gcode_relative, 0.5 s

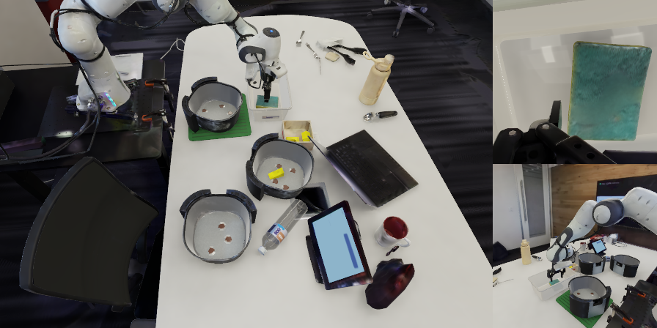R 686 46 68, -1 0 -100, 20 98 0, 86. Camera 443 -1034 1120, 7 55 -83, 99 -13 0

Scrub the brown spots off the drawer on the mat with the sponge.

G91 G1 X0.2 Y-0.2 Z-25.1 A0.3 B-0.1 C-0.9 S86.0
